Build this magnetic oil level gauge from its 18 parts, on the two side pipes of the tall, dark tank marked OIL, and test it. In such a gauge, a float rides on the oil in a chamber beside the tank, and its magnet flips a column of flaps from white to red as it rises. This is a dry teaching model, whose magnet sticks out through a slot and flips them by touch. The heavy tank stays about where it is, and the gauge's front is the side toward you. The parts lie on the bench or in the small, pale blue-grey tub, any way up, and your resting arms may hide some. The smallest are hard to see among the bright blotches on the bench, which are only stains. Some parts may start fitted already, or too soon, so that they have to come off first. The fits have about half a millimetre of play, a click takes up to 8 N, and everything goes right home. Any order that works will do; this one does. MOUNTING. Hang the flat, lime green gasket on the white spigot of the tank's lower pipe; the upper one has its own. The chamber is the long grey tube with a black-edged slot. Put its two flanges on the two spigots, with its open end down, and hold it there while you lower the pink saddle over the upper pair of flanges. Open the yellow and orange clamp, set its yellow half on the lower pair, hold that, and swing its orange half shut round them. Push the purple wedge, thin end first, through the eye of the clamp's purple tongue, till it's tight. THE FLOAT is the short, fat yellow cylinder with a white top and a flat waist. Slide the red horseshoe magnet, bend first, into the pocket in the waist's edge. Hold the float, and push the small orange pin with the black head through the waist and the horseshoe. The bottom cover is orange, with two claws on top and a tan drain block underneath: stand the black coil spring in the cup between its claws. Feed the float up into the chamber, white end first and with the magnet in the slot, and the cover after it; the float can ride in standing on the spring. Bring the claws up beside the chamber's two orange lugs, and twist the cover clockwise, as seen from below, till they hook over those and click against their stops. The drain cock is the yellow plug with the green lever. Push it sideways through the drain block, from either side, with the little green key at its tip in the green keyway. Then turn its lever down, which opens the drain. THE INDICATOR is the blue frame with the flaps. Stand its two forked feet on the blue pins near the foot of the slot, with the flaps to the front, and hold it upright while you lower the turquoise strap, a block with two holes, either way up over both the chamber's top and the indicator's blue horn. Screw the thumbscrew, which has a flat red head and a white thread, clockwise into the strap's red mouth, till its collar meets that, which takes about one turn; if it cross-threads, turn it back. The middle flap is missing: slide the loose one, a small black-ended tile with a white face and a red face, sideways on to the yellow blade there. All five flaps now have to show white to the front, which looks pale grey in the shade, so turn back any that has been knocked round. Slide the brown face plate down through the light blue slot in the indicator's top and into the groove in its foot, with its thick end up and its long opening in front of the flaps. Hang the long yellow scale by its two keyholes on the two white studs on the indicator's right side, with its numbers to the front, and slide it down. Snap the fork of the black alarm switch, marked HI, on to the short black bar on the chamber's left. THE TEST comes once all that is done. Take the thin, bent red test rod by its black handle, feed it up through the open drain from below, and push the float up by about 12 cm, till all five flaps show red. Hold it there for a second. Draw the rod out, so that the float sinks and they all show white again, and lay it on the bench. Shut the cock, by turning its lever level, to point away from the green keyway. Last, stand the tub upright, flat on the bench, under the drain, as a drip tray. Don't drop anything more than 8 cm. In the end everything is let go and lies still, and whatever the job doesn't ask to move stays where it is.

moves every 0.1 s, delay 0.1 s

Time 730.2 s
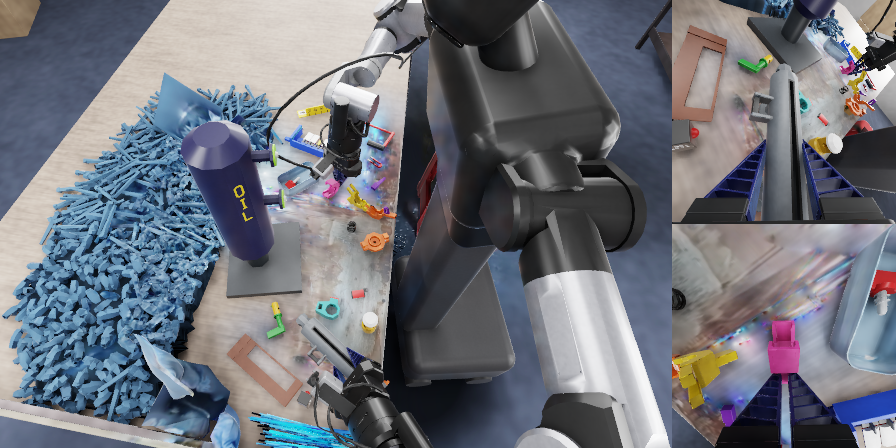C558 R500718423490599487426502567010e536629482 L501705297465555576559450564044e560609248

R497476497498507496491
R499481495496513491491
R497481495496515490491
R496479493496515490491
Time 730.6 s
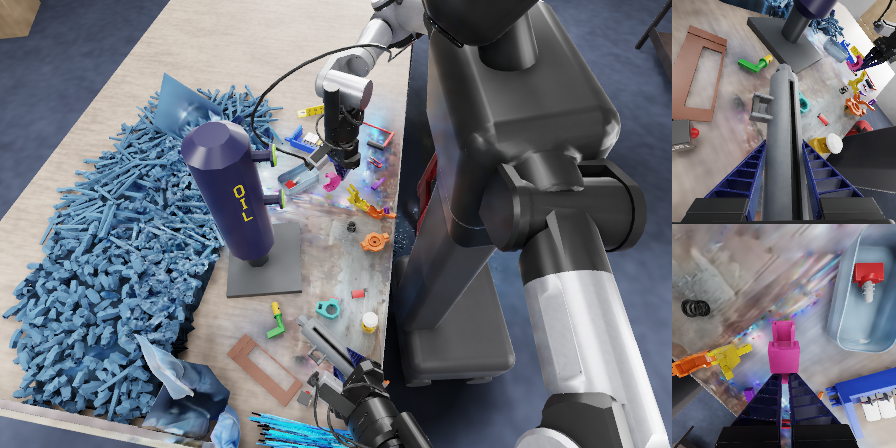C558 R501711421498599484436511576010e534627482 L501705297465555576559450564044e560609248

R496476490495515490492
R496474488495515490491
R495471486495515490491 L500490500500500502490
R494470484494515490491 L500479500
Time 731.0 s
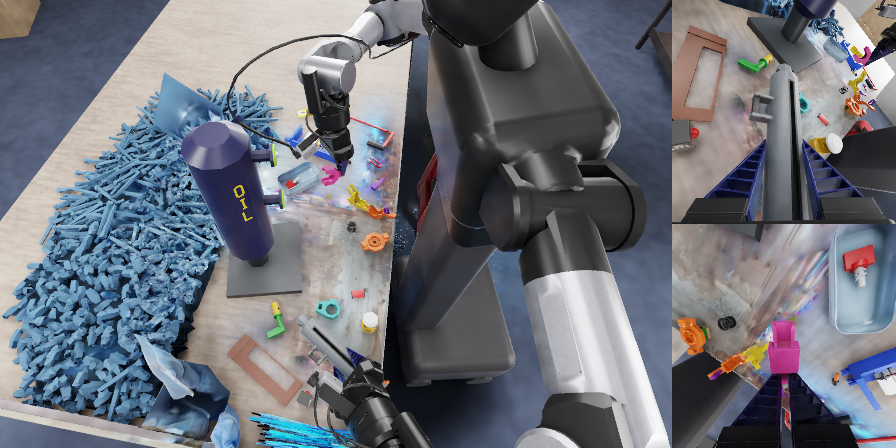C558 R501699417511596476460527588010e530625481 L501704296464555575558450564044e561608247

R493469483493514490491 L499477504503501510490
R494468483493513490491 L499480508505501517490
R494479489495508494491 L502490506503500510490
R494477487495508494491 L500485509504499511490
